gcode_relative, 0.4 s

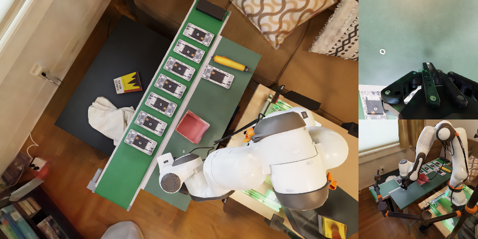R 332 356 324, 2 0 -100, -13 99 0, 9. Camera 374 217 1407, 5 -8 -100, -85 -52 0

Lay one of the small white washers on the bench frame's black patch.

G91 G1 X6.4 Y-51.3 Z37.7 A0.0 B0.0 C0.0 S0.0
